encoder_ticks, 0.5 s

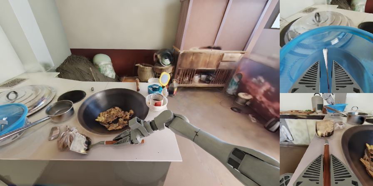R joints -20 -28 -52 -83 16 -11 57, 438 159 22, -8 86 -50, 100 10 0, 21. L joints 34 60 -20 -48 -20 44 -29, 508 854 84, 62 34 -71, 42 -90 -7, 37. Base. Camera 47 23 621, 84 0 -55, 0 -100 2
1825,1732,1453,1105,2225,1926,2693,21,2436,2725,1824,1507,1821,2547,1721,37,0,0,2048

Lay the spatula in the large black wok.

1824,1732,1454,1106,2225,1927,2694,0,2433,2727,1828,1506,1822,2550,1721,68,0,0,2048
